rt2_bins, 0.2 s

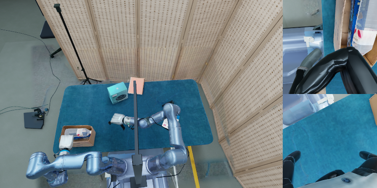R 307 140 181, -14 7 -99, 42 91 0, 105, tips 10 68 137, 5 159 139, -8 82 87, -26 81 81, -40 82 67. L 177 456 213, 9 -12 -99, 100 2 9, 30, tips 15 100 108, 33 124 133, 33 87 88, 41 86 64, 54 83 52. Camera -186 -7 1378, 55 -4 -84, -5 -100 1

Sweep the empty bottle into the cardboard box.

1 128 128 128 128 128 128 0 128 128 128 128 128 128 128 128 128 128 128 128 128 128 128 128 128 128 128 128 128 166 128 128 128 128 128 128 128 128 128 128 128 128 128 128 128
